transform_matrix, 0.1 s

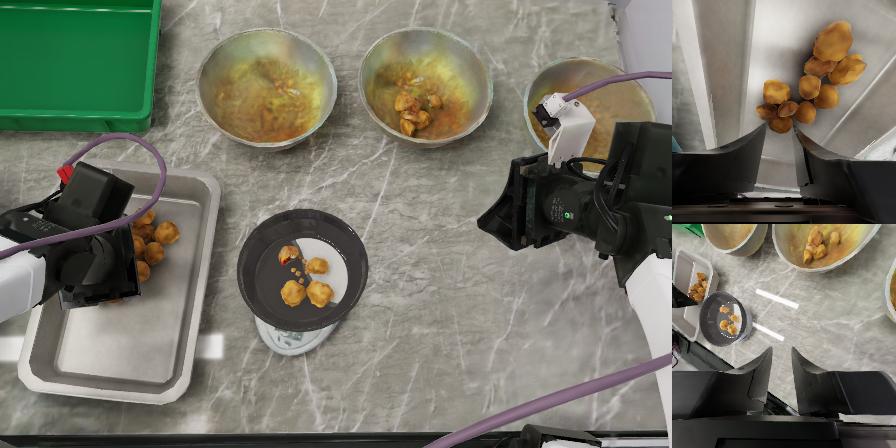R 293 -260 161, 54 48 -69, 38 -87 -31, 29. L 235 212 24, 26 5 -96, 18 -98 0, 40. Camera 3 -10 848, 37 -8 -93, -2 -100 8
right matrix: 0.749 0.380 0.543 0.293 0.094 -0.872 0.481 -0.260 0.656 -0.309 -0.689 0.161; gripper: 0.029
left matrix: 0.948 0.181 0.262 0.235 0.174 -0.984 0.048 0.212 0.267 0.001 -0.964 0.024; gripper: 0.040

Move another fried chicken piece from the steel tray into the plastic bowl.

right matrix: 0.749 0.381 0.542 0.293 0.095 -0.871 0.482 -0.259 0.656 -0.309 -0.689 0.161; gripper: 0.030
left matrix: 0.947 0.180 0.266 0.239 0.175 -0.984 0.043 0.211 0.269 0.005 -0.963 0.014
